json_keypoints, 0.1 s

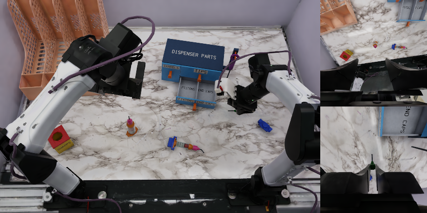R 291 -270 67, 10 37 -92, 98 -18 4, 16. L 243 139 269, 44 -7 -89, -18 -98 -1, 91. Camera -178 32 917, 50 -1 -87, -2 -100 1
{"right": {"points": [279.1, -313.9, 178.0, 273.5, -266.5, 66.4, 309.3, -273.0, 67.8]}, "left": {"points": [190.1, 147.5, 376.4, 233.5, 84.7, 268.4, 253.2, 193.7, 269.8]}}

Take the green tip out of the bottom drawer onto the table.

{"right": {"points": [275.7, -314.5, 141.1, 268.7, -261.6, 33.1, 288.6, -263.0, 33.0]}, "left": {"points": [190.2, 147.5, 376.5, 233.5, 84.6, 268.6, 253.3, 193.7, 269.9]}}
